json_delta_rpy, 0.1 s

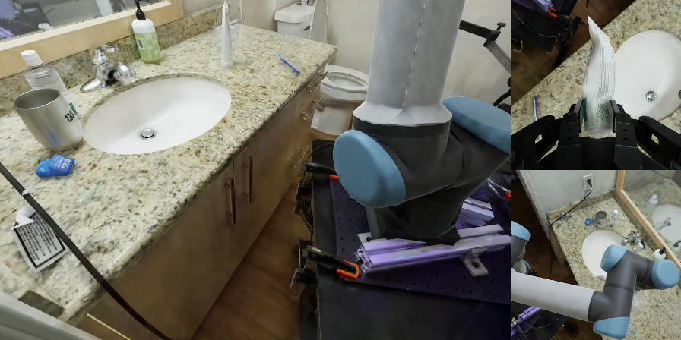R 400 -426 318, 0 35 -94, 91 39 15, 29. Camera 297 349 372, 7 -69 -72, -99 -13 4

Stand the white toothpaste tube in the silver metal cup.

{"arm": {"position": {"x": -2.1, "y": 7.3, "z": 5.6}, "rotation": {"roll": -0.3, "pitch": -0.4, "yaw": 0.4}, "grip": 0.23}}
